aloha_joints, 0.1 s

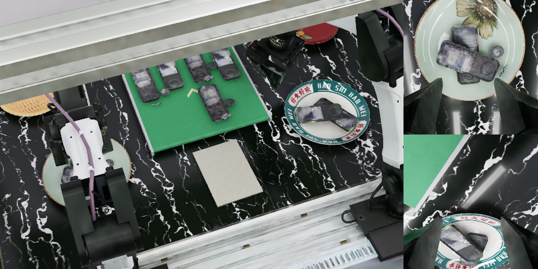R joints 15 117 95 -55 -5 -24, 395 -194 83, 19 13 -97, 64 -77 2, 68. L joints -1 71 49 -34 -1 -1, 291 307 118, 56 1 -83, 0 -100 0, 64. Camera -522 323 1198, 57 -20 -80, -33 -94 0
[-0.022, 1.244, 0.855, -0.590, -0.022, -0.016, 0.74, 0.270, 2.045, 1.651, -0.960, -0.085, -0.423, 0.78]

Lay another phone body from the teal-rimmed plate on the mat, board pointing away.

[-0.022, 1.244, 0.855, -0.590, -0.022, -0.016, 0.74, 0.263, 1.886, 1.401, -1.091, -0.051, -0.898, 0.79]
